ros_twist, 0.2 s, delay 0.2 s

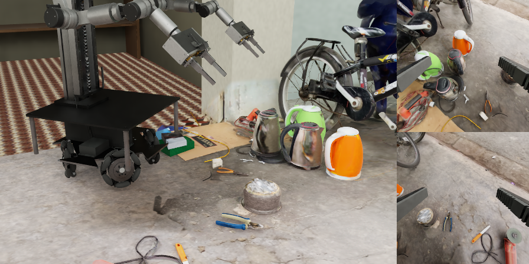R 659 -380 607, 75 3 -66, 0 -100 -5, 92. L 591 381 549, 74 0 -67, -2 -100 -2, 92. Base. Camera 1115 -1654 919, -35 87 -34, 93 38 0

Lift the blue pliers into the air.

right_twist: {linear: {x: 0.000, y: 0.002, z: 0.000}, angular: {x: 0.00, y: 0.00, z: 0.00}}
right_gripper: {position: 0.092}
left_twist: {linear: {x: 0.000, y: 0.000, z: 0.000}, angular: {x: 0.00, y: 0.00, z: 0.00}}
left_gripper: {position: 0.092}
cmd_vel: {linear: {x: 0.050, y: -0.005}, angular: {z: -0.05}}
